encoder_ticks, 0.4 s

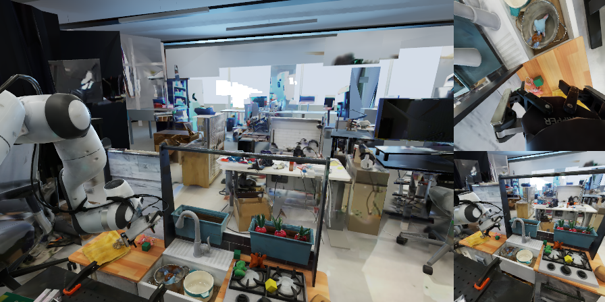R joints 26 51 -9 -117 -3 187 -43, 609 177 203, 35 1 -94, -86 39 -32, 88. Camera -38 -477 840, 90 36 -26, 37 -93 0
2346,2625,1945,716,2019,4177,1559,88

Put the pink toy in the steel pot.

2428,2643,1918,839,2044,4052,1609,90
